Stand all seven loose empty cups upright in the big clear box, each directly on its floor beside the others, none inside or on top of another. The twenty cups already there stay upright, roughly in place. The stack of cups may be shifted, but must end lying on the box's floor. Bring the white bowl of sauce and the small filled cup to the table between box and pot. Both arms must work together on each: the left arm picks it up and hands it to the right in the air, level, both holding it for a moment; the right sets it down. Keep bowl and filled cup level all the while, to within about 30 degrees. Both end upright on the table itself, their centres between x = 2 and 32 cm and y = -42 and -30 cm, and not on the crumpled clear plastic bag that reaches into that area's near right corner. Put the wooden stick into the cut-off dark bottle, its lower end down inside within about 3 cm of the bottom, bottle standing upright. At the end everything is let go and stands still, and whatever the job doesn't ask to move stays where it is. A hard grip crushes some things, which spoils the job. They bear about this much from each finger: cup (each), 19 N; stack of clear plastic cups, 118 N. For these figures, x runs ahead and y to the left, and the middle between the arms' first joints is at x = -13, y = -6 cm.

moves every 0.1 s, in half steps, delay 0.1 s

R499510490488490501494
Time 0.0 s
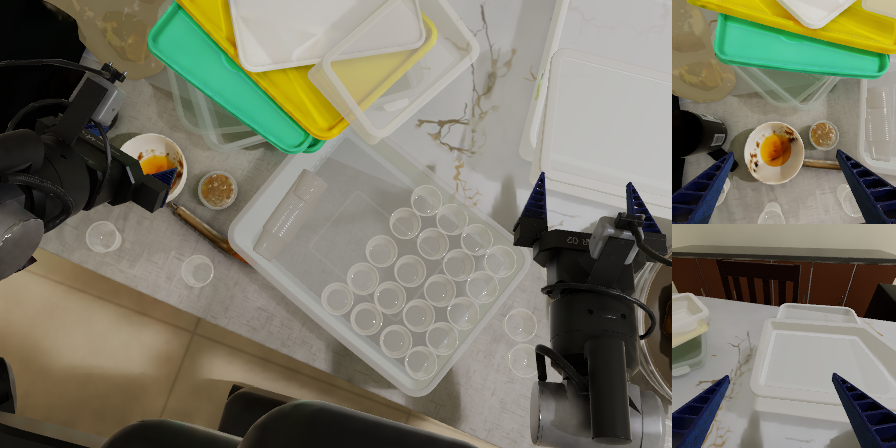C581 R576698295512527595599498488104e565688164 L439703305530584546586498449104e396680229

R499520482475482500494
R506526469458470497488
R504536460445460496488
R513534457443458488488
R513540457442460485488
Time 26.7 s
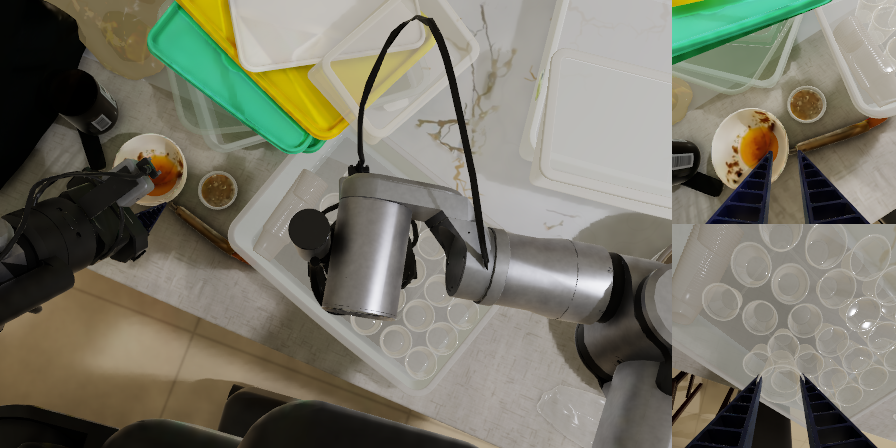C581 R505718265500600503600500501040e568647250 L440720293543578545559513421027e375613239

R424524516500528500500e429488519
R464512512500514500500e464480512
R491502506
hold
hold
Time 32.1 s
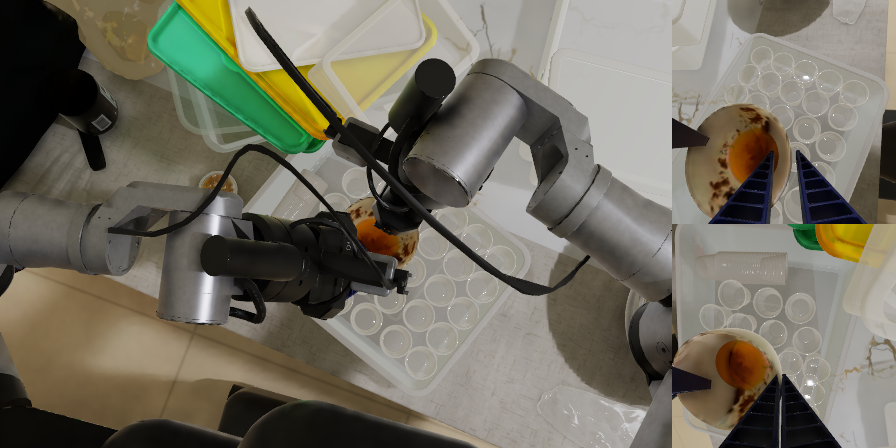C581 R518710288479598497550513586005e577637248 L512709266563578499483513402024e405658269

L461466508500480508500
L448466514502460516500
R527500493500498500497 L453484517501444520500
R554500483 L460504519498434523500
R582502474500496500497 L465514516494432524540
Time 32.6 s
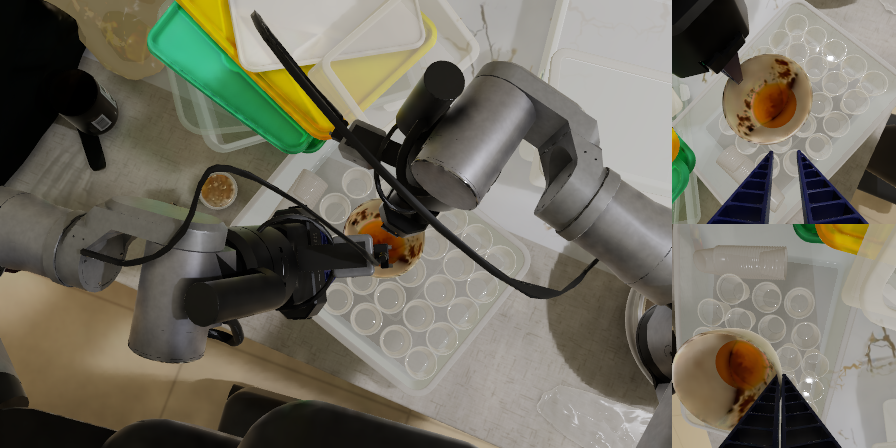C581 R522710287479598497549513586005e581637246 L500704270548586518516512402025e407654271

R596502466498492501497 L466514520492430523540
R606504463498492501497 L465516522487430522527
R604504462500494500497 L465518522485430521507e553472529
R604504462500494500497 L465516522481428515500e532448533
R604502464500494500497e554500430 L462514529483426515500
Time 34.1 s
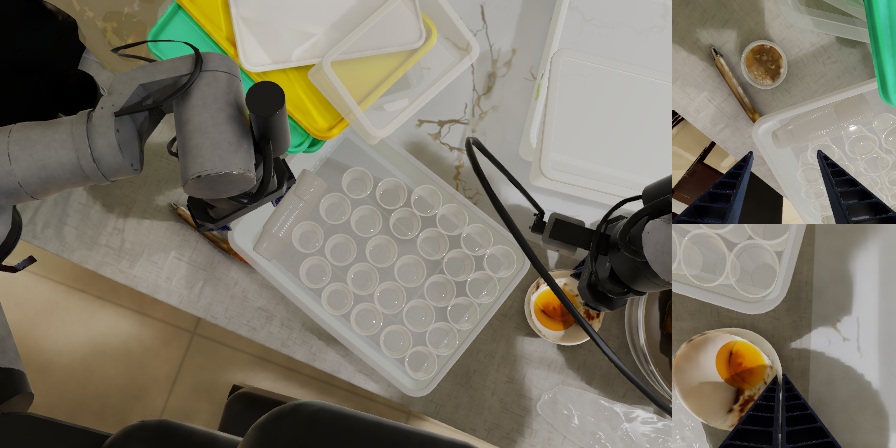C581 R582731267479598494538513592005e609640212 L471717287500600491584505555065e409648275

R499504502500498500519 L460520521490422486500
R498502501500498500519 L462520521492422486500
R498500501500500500514 L460520521496424485500
L462520519496424486500
L461518517498424486500
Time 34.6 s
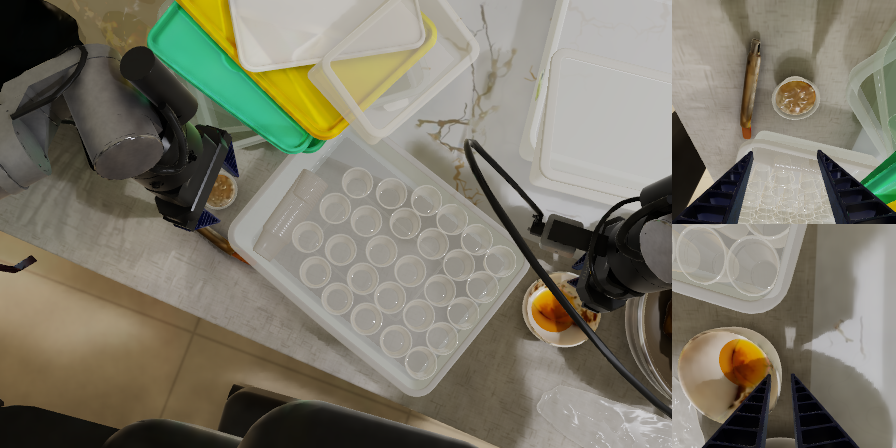C581 R582732267479598494538513592022e608640212 L462721293521598492528502596065e392647263

L462518519503426487500
L466516513502440491500
L477514506500456494500
L488508503501478496500e487506476
L495504497e494510487
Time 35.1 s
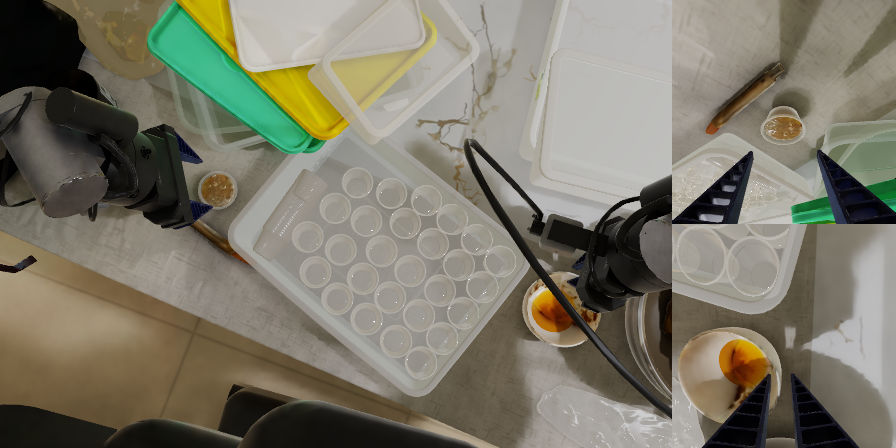C581 R582732267479598494538513592022e608640212 L454724298530595507475500597065e381643252

hold
hold
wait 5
R500484500 L504516499
R500468500 L508530498
R485456504499528496500 L508544498
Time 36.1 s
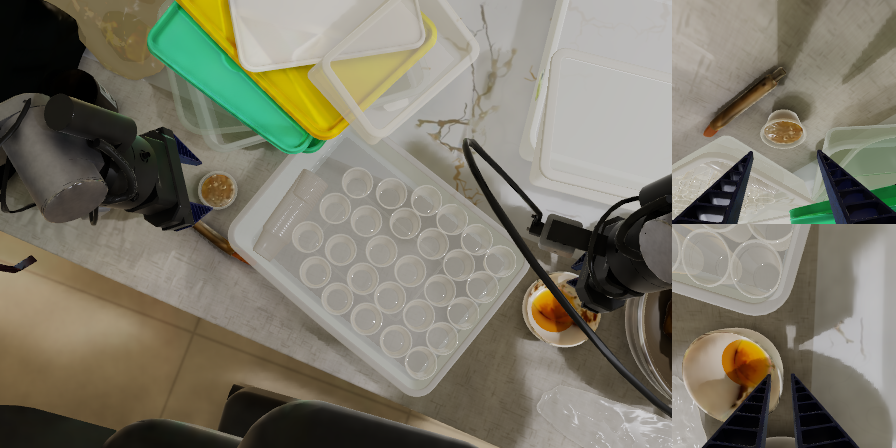C581 R581731267479598494537514592022e608640212 L454726298530595508474500597065e381645250

R464456506498556492500 L509548502
R450466505497566490540 L507538502
R447476504495570489540 L505524503
R443482503494572491530 L501512504500500500494
R444482501492572492511 L501504502500500500494
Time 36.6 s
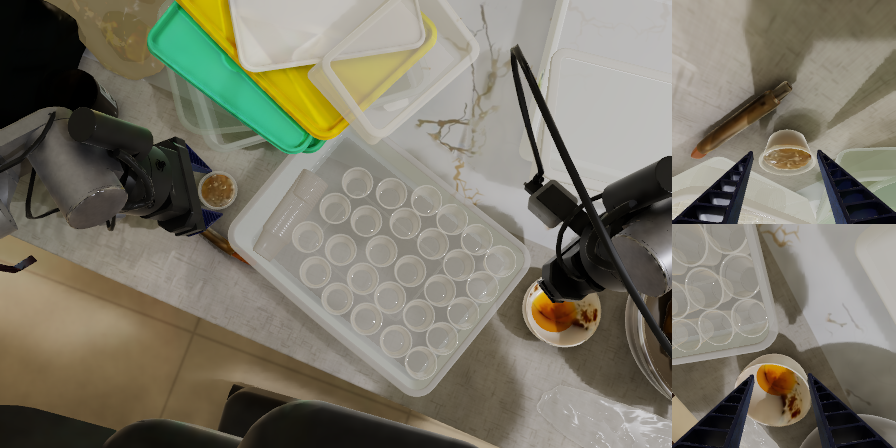C581 R571722268486599500582512556059e608637215 L456736298530595507474501597064e384652250

R447482502490572492500e480524532 L501500504500498500488
R445482504490572494500e476526533 L501500502500498500488
R443482505491574496500 L504474501500502500490
R445482504489574497500 L506450500500502500495
R443482505489574499500 L520412499502508499500
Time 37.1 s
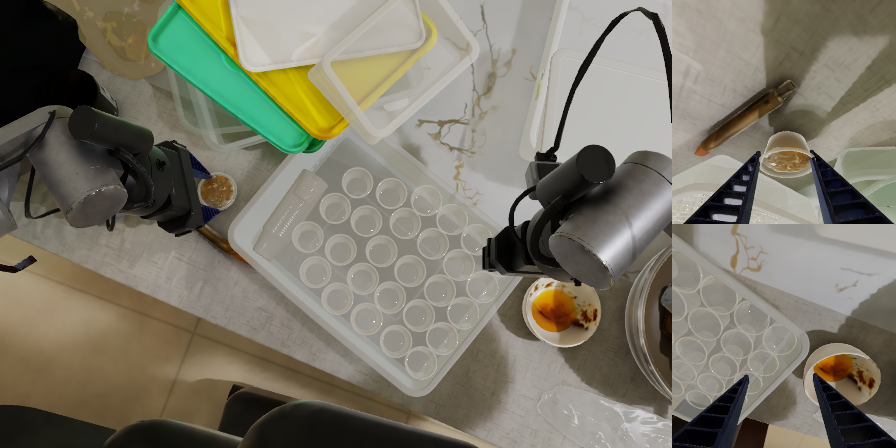C581 R557718268492600498599508489066e603641223 L456733297530595507474501597050e384651251

R445482504490574501500 L530390490502512499500
R445482504488574503500 L561402481504524499500e520492534
R445482504489576505500 L585426471504536499506e544522548
R445482504491576506500 L609458460501544498500
R443480503492574508500 L615484457502546499500
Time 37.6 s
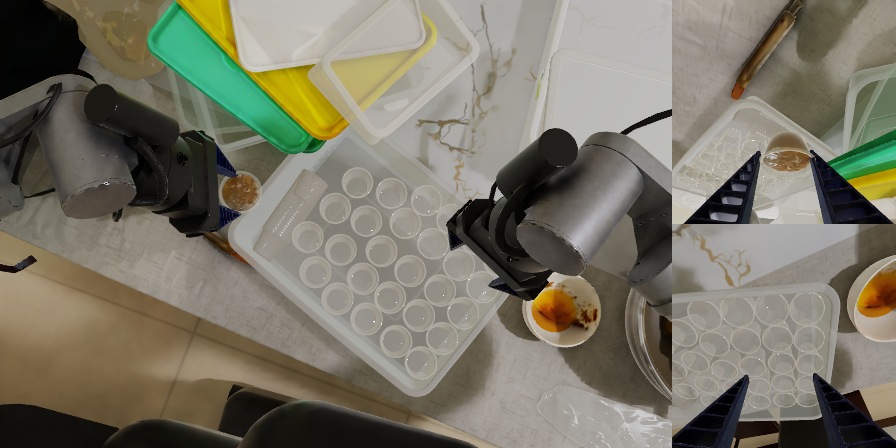C581 R542713269488599495567505426066e598644229 L470713291531595501495501600050e389648259

R442482501492574510500 L616498452500546500500
R443482503492574510500 L614500455500546500500
R443484503495572512500 L613506457500544500500
R443484503497574513500 L610512456500544500500e618534537
R444482501499574513500 L586514466500536500500e595524522
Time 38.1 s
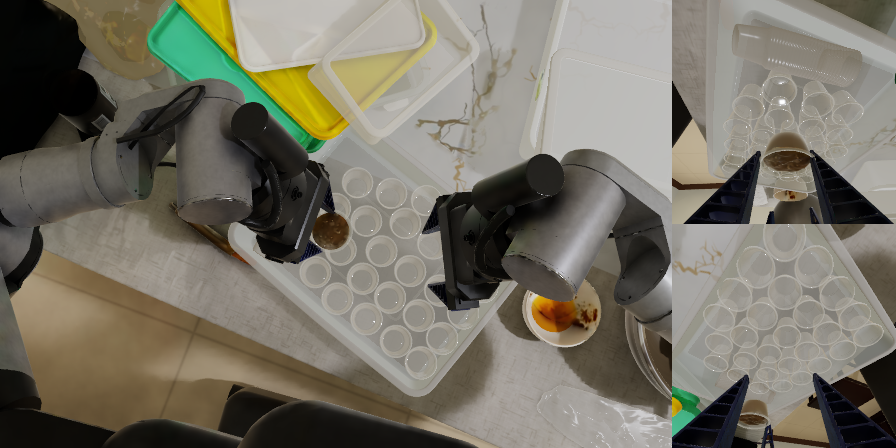C581 R528709271477597502502502400066e597646229 L500713279529595488536501593050e413657273

R444482501499572513500 L564512475500524500500
R452486498501556510500 L529508492501510502500
R462490498502542508500 L510502497
R481494497501520504500
R495500495
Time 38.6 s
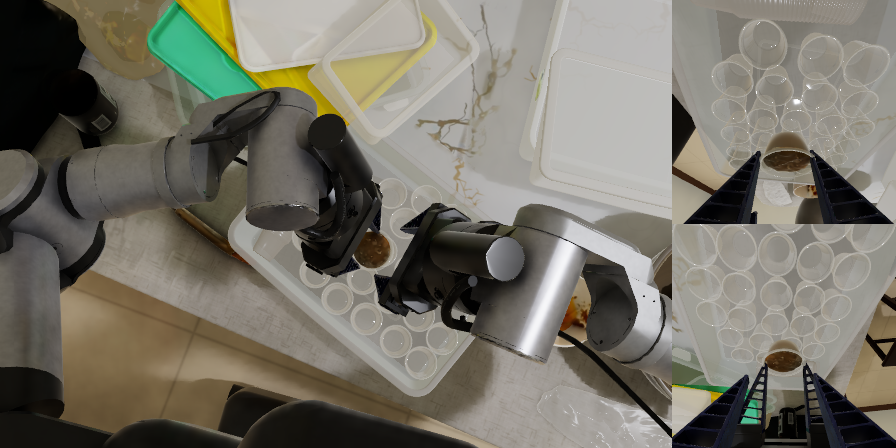C581 R516705272473595516450501413066e596650228 L511715274527595484550501587050e426660276

hold
hold
hold
R496516501
R488530503
R484542502
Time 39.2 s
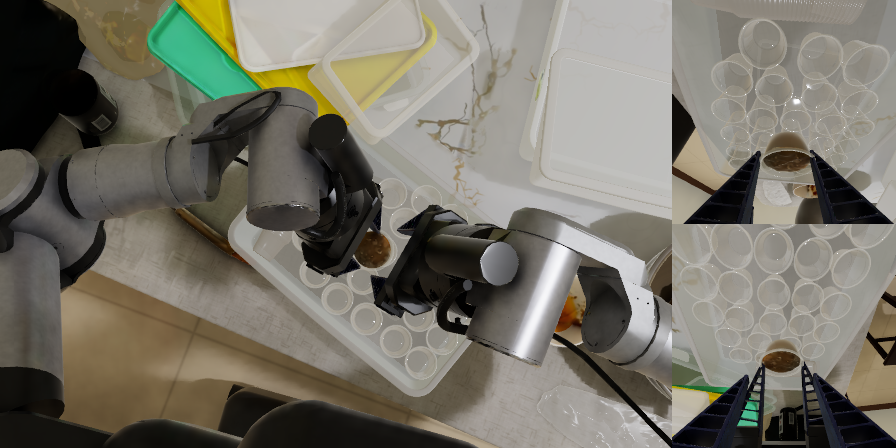C581 R516707272473595516450501413066e595651228 L511715274526595484550501587050e426660276

R485548504
R490538503
R492526502
R497514503500502500494
R498506501500500500494
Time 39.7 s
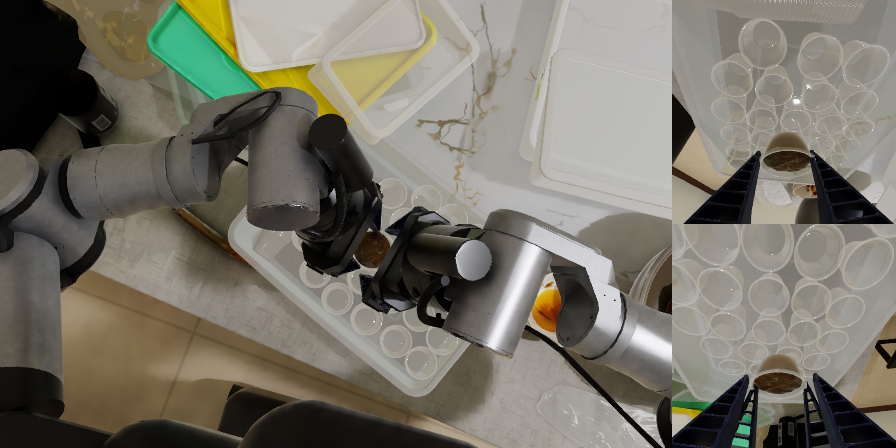C581 R513715273473595516450500413066e593656229 L511715274526595484550501587050e426660276

R500502500500500500488
R500500500500500500488
R500500500500500500489
R499500498500500500495
hold
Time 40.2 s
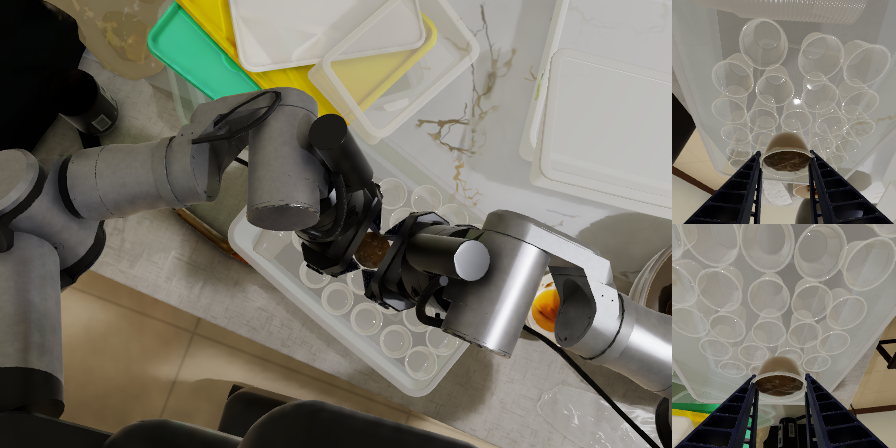C581 R513716273473595516450501413050e592656228 L511715274526595484550501587050e426660276

hold
L501500502502500499516
R500500500500500500506 L501500502502500499516
L491490505500502500511
L482482509
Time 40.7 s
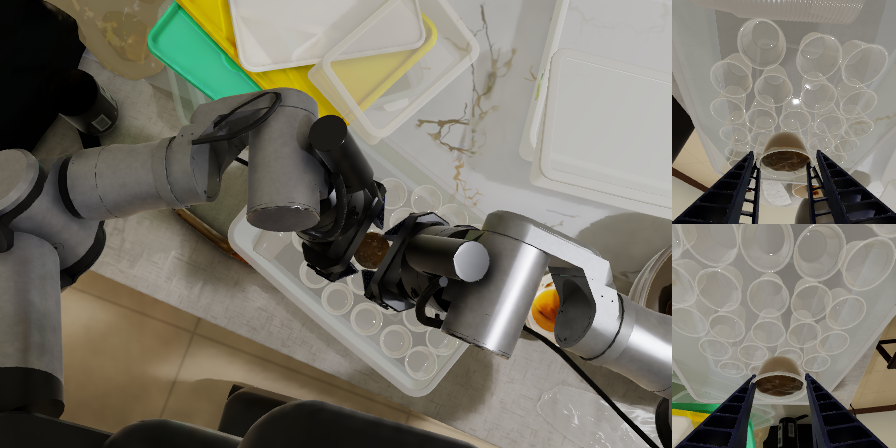C581 R513716273473595516450501413050e592656228 L511715275527595485550500587064e426660276

R522498484500494500500 L453474525
R543496468500490500500 L429470529503502503500
R572492452500490500500 L402498528506502509494
R585490440500490500500 L392524521508504512494e422472480
R592494436500498500500 L384538517508506514488e420474474
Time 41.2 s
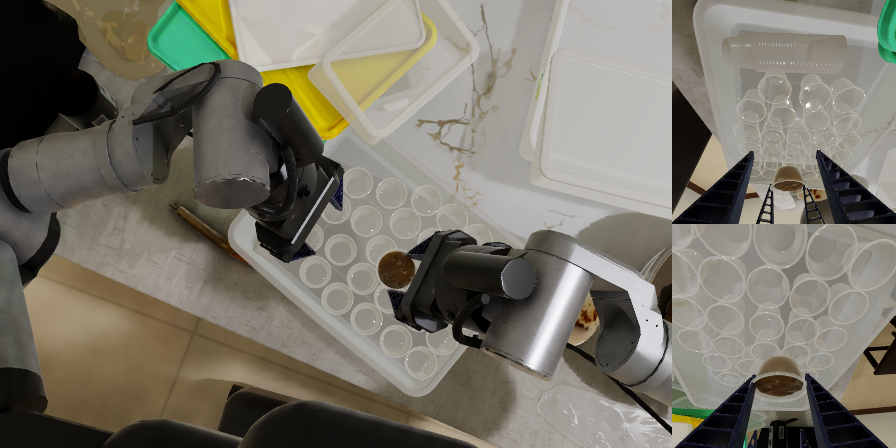C581 R523715265472595514456500410050e601652218 L494711281523596486552500586062e414655275

R591496436500504500500 L386538516508506514488
R592498434500512500500 L384538515508506514488
R592498434502520499500e535414375 L384536517508506514488
R589512432499526498500e518402383 L386536516508506514488
R588526435499532498500 L386538516509506512491
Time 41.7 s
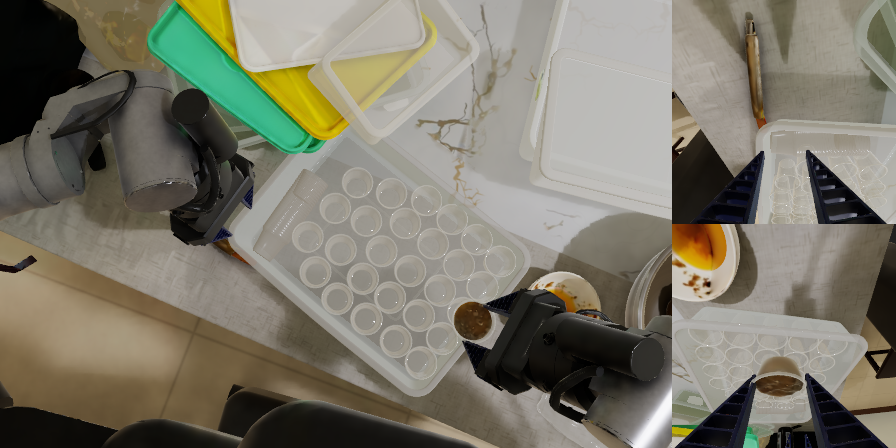C581 R547715248473595517447500415050e614634190 L465720286510599493557500582041e397648267

R581550439499536498500 L408530512507504511500
R573570441498536499500 L431522506505502509500
R562580444496536501500 L468510503e485500483
R558580453496534501500 L487504499e494508491
R533560470498520501500
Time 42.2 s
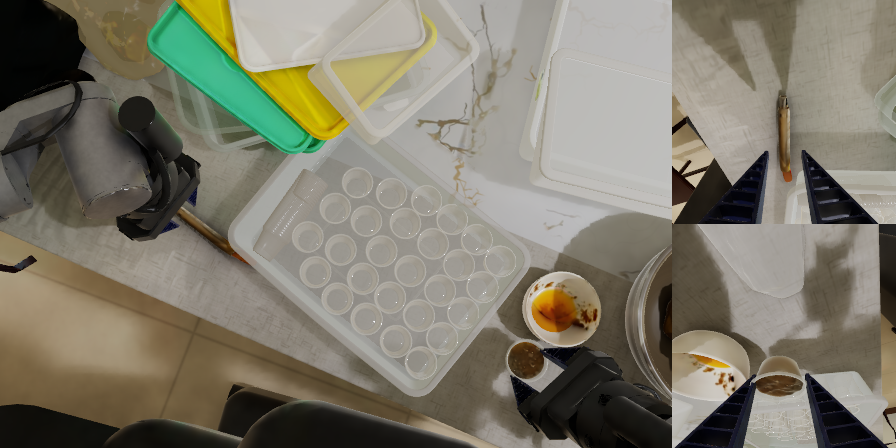C581 R564727237480595525425501434050e613618176 L448726288502600498559500581035e388644260

R515544486498508501500
R503522497
R504510499
R501502504501500498514
R503500503501500498513
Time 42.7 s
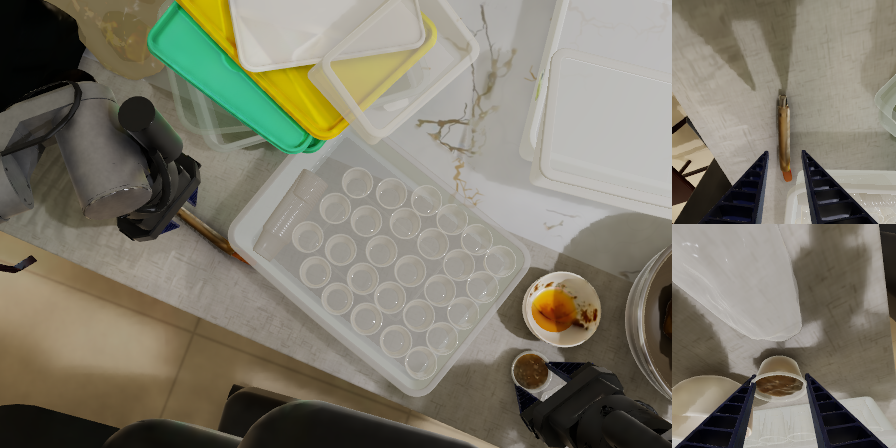C581 R568737232482595525419500441052e613624173 L448726288503600498559500580035e388645260

R499498502500500500509
hold
hold
hold
hold
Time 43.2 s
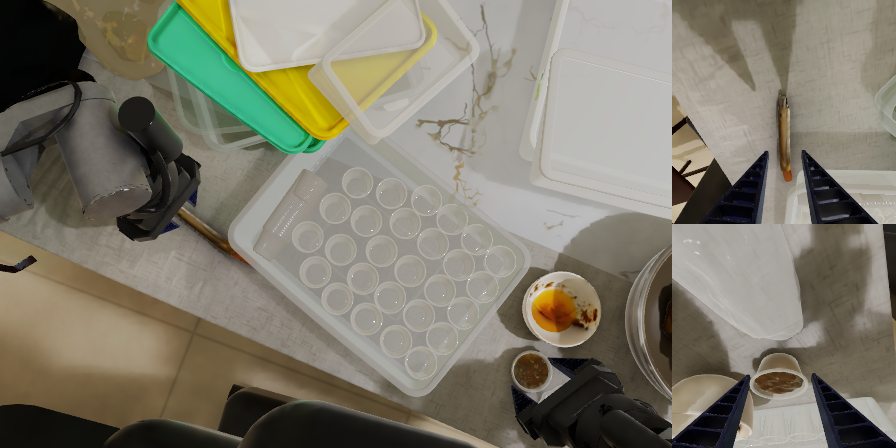C581 R568737233482595525419500441063e613624173 L448726288503600498559500580035e388645260

hold
R500488500 L499520498
R500474500 L498538499
R498442501 L497554495
R498418501 L498562499
R498424499 L497550497
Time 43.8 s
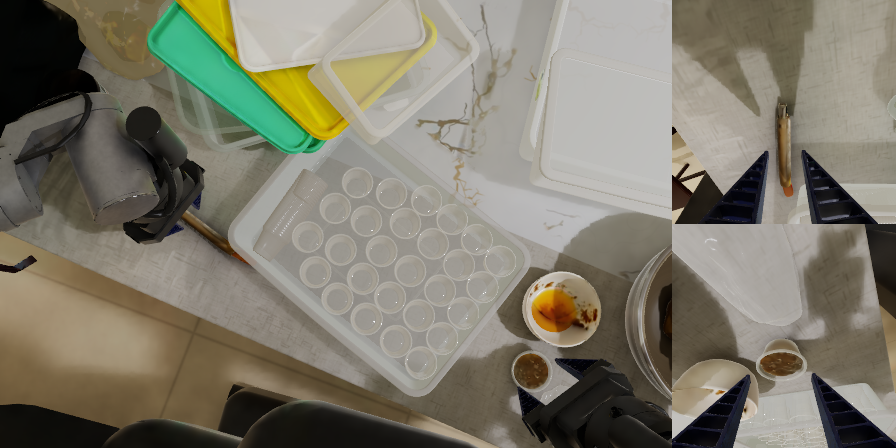C581 R569728233483595525418500442063e612614176 L448734288503600499560499580035e388648259

R497440497 L497532497
R498468499 L498514501500498500465
R498490499 L500506500500498500465
L498502501500498500480
L498502501500498500487
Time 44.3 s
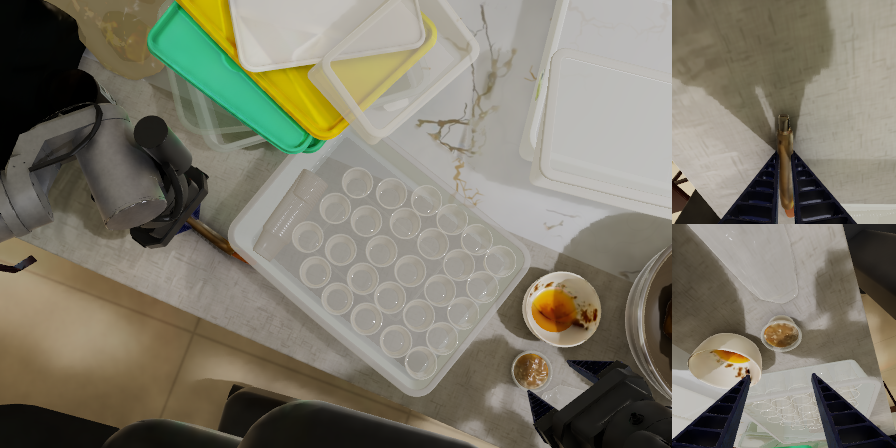C581 R569719233483595525419501441063e608597182 L448739288503600498559500581014e389651258

L481478497500504500487
L465454493500510500487
L459414515511520511490
L462390537520526521490
L469374556527532524490e500446516
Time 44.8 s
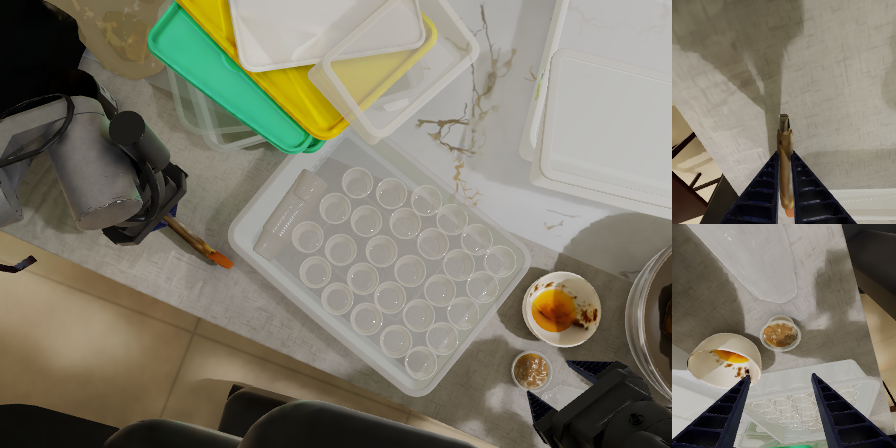C581 R569718233482595525419500441063e608597182 L440728289497600502567501574014e385643257

L471376560529532523490e501446512
L464390574538538527490
L455404585548546531490
L453430585553548529490
L453450585557550526490
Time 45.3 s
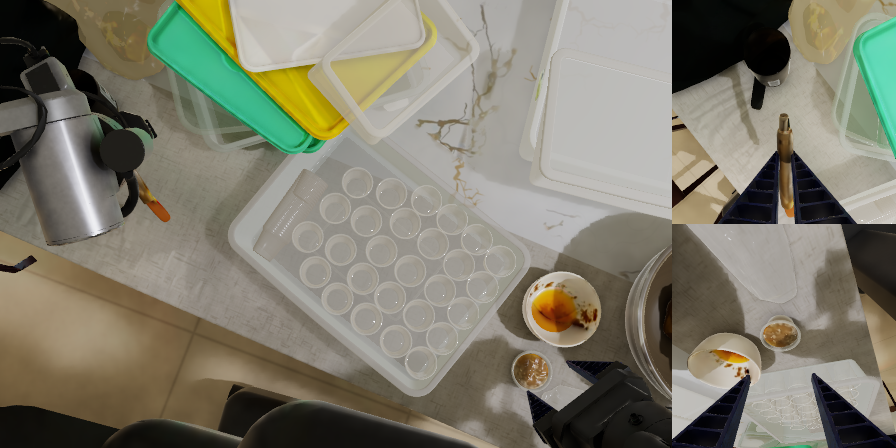C581 R569718233482595525419500441063e608597182 L431702305480592534586500550014e384629259

L449466578555550520490
L446468575556548516490
L443470571555548512490
L444472575556550508490
L444476567551546505490e502476483
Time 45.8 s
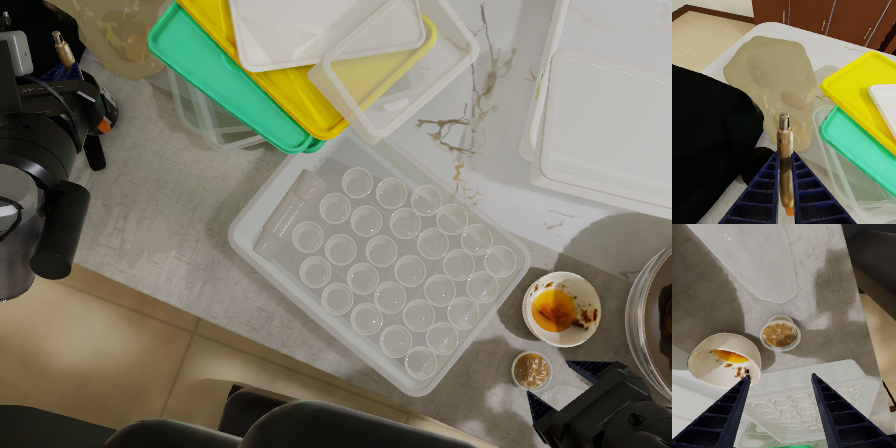C581 R569718233482595525419500441063e608597182 L419688330496553585600497507014e378608244

L449482557547544504490e495502491
L461494533528532505490
L474506511512518505490
L482512501
hold
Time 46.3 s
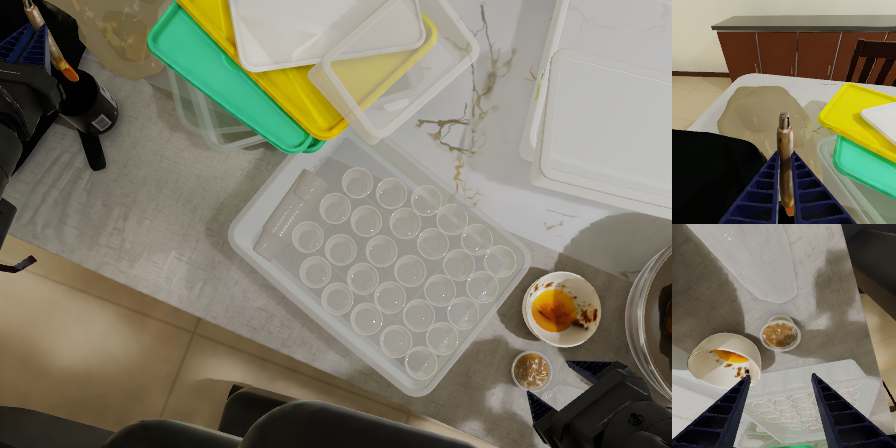C581 R569718233482595525419500441063e608597182 L412685339515531594599500484014e378607243

hold
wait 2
L497520497
L497542495
L492580486
L491602484
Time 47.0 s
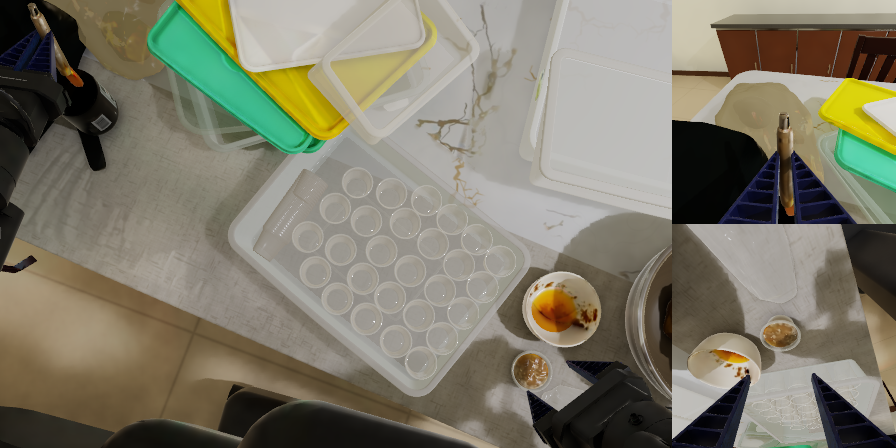C581 R569718233482595525419500441063e608597182 L412691339515531594599500484014e377612243

L489596482
L491570488
L492544494
L495534495
L495516497500500500514
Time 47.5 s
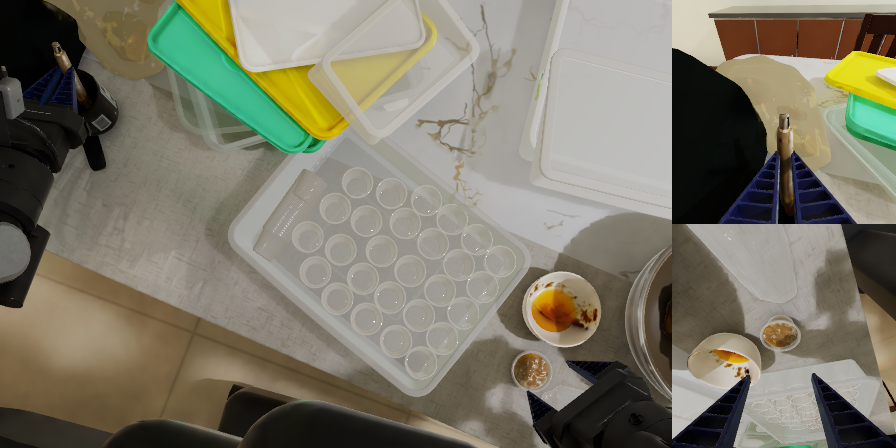C581 R569718233482595525419500441063e608597182 L411709336515531594599500484014e375629243

L497506497500500500513
L495494483500500500511
L493488467
L491464436
L487440414
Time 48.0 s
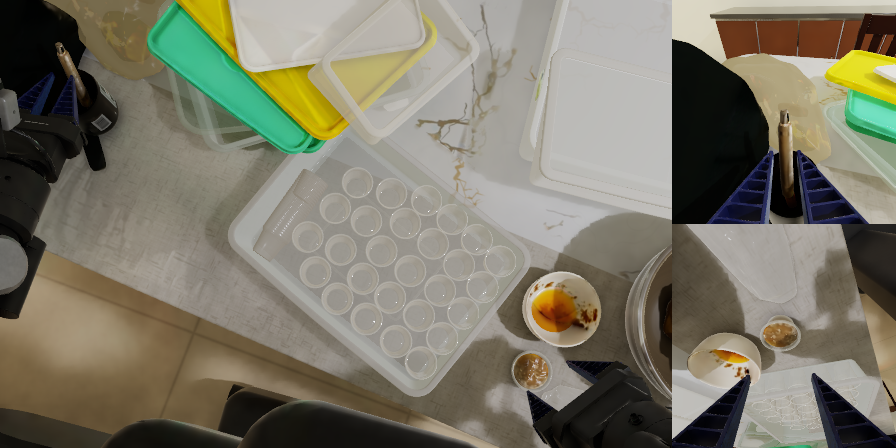C581 R569718233482595525419500441063e608597182 L409708331515530594599500484026e375626242

L490440426
L495450443
L500472471
L501494489
hold
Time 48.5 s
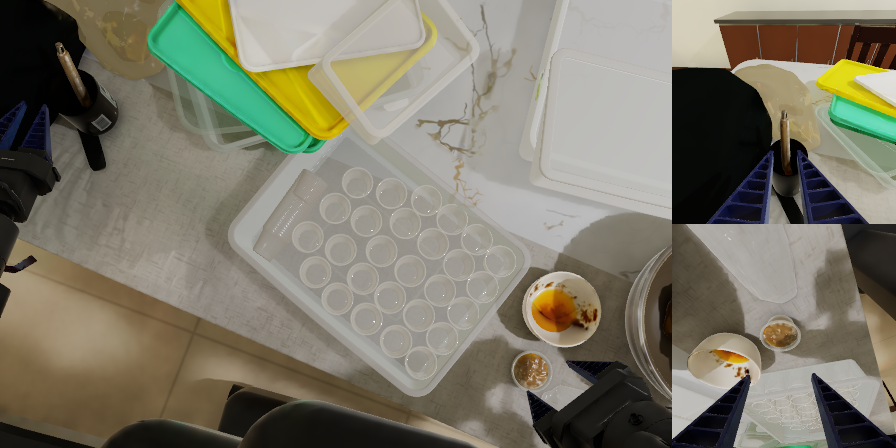C581 R569718233482595525419500441063e608597182 L408696318515531594599500484026e376610241

hold
hold
hold
hold
hold
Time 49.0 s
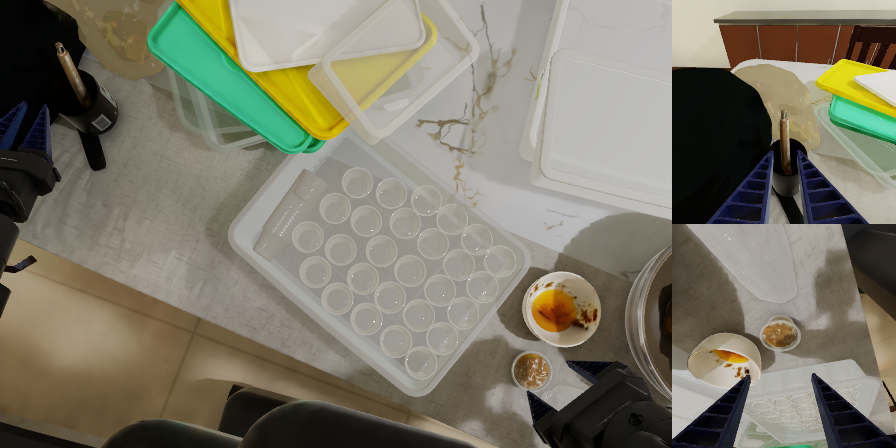C581 R569718233482595525419500441063e608597182 L408696318515531594599500484026e376610241

hold
hold
hold
hold
hold
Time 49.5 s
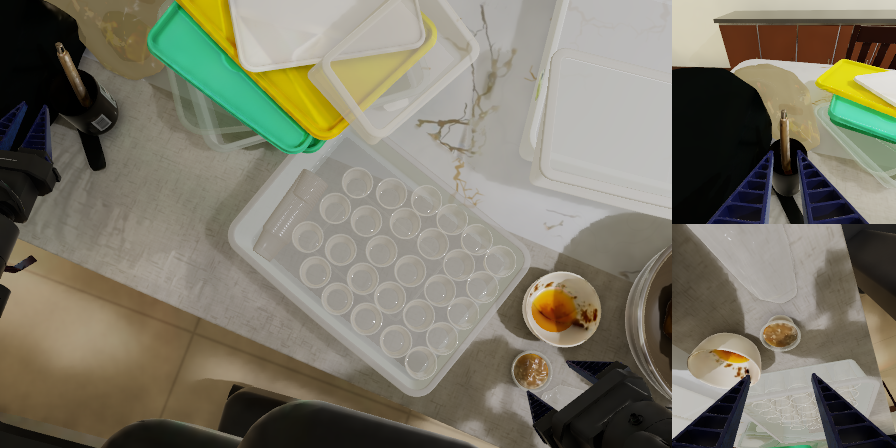C581 R569718233482595525419500441063e608597182 L408696318515531594599500484026e376610241

hold
hold
hold
hold
hold
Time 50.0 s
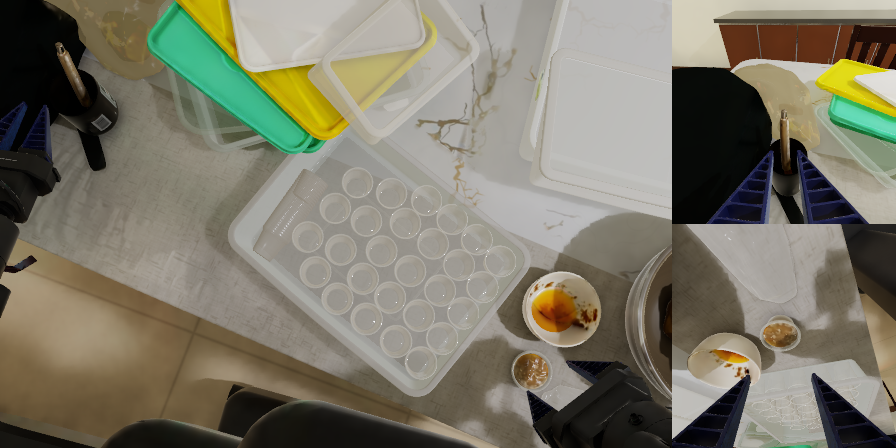C581 R569718233482595525419500441063e608597182 L408696318515531594599500484026e376610241

done
